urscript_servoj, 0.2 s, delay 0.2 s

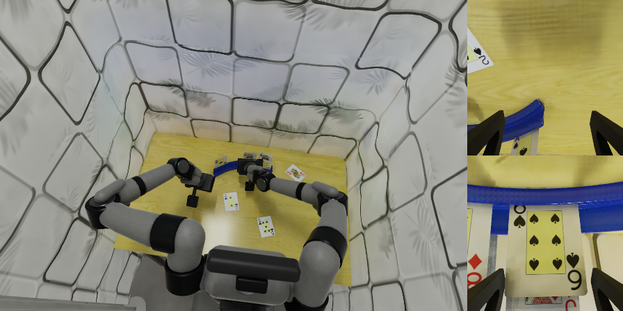R joints -56 18 -90 -77 -85 6 -43, 536 11 83, 73 9 -68, -11 99 2, 67. L joints -49 66 -66 -112 -72 -42 -38, 376 201 119, 20 -8 -98, 13 99 -5, 66. Camera -83 43 1210, 49 3 -87, 11 -99 3
servoj([-0.9690, 0.3067, -1.5629, -1.3458, -1.4793, 0.1083, -0.7546]) # right
rq_move(66) # right
servoj([-0.8598, 1.1571, -1.1570, -1.9561, -1.2516, -0.7397, -0.6589]) # left
rq_move(67) # left

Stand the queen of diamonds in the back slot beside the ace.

servoj([-1.0574, 0.4175, -1.5837, -1.5117, -1.3856, 0.0758, -0.7880]) # right
rq_move(48) # right
servoj([-0.8517, 1.0432, -1.1888, -1.9551, -1.0314, -0.6148, -0.9204]) # left
rq_move(32) # left
